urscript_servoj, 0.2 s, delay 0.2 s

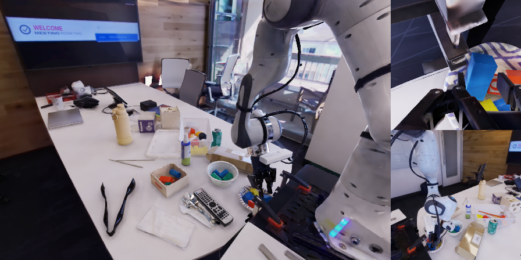R joints -1 39 -11 -145 21 153 -17, 258 -83 66, -45 14 -88, 28 96 1, 45. Camera 33 536 657, 65 -61 -46, -67 -74 2
servoj([-0.0218, 0.6773, -0.1951, -2.5331, 0.3585, 2.6735, -0.3022])
rq_move(125)

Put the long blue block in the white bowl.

servoj([-0.0679, 0.7179, -0.1554, -2.5199, 0.3890, 2.7233, -0.3411])
